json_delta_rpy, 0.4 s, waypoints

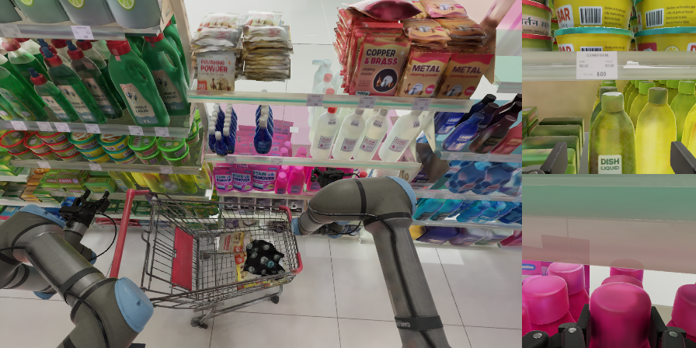R 810 -336 -414, 97 14 -21, 14 -99 0, 47. L 645 695 -463, 100 -4 -3, -4 -100 1, 87. Camera 73 -89 511, 59 3 -81, 5 -100 0

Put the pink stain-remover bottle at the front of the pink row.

{"right": {"position": {"x": -1.2, "y": -0.4, "z": -21.1}, "rotation": {"roll": 0.0, "pitch": 0.2, "yaw": 0.0}, "grip": 0.08}, "left": {"position": {"x": 0.2, "y": -0.1, "z": 0.0}, "rotation": {"roll": -0.1, "pitch": 0.0, "yaw": 0.0}, "grip": 1.00}}
